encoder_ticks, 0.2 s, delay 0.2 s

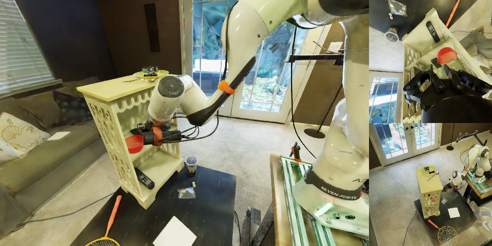R joints -7 19 16 -118 -75 153 119, 678 77 535, 56 -28 -78, 66 72 21, 37. Camera 295 474 902, 39 -76 -52, -90 -44 -4
1974,2260,2227,700,1192,3792,3399,37

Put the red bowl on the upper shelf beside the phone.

1975,2264,2227,706,1193,3791,3392,36
